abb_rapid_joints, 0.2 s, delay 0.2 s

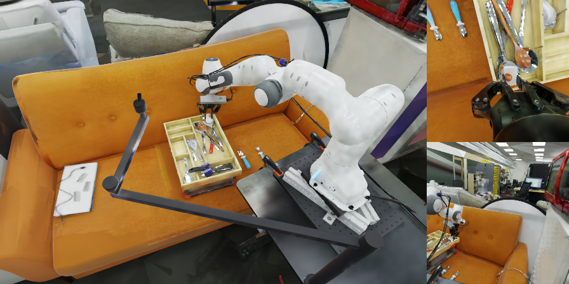R joints 8 94 2 -37 10 123 25, 697 150 149, -15 14 -98, 40 91 7, 30. Camera -259 655 1265, 55 -31 -78, -49 -87 0
MoveAbsJ [8.4,93.6,2.5,-36.6,9.6,122.9,24.9], vmax, fine, tool0;
g_MoveTo 30.4;

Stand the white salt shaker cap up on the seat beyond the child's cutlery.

MoveAbsJ [8.0,77.5,2.7,-59.7,10.0,128.7,24.4], vmax, fine, tool0;
g_MoveTo 0.2;
